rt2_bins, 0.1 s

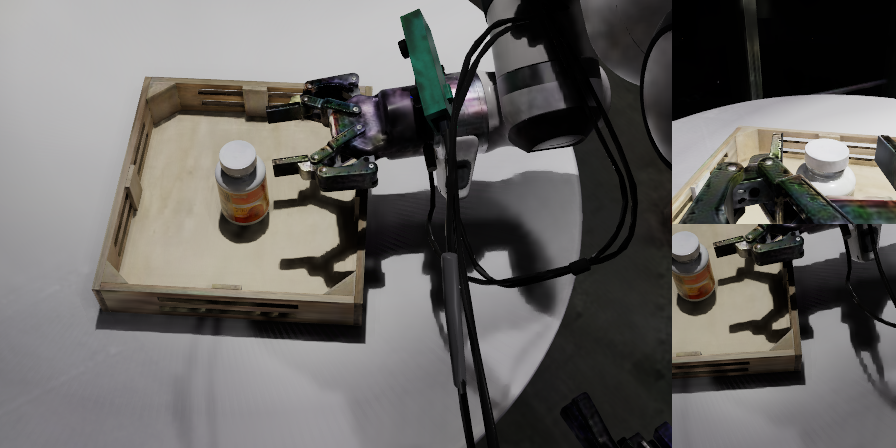R 663 35 125, 41 91 -4, 91 -42 -3, 70. Camera 160 278 806, 47 -30 -83, -54 -84 0

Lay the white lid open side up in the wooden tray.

0 130 134 127 128 128 128 50
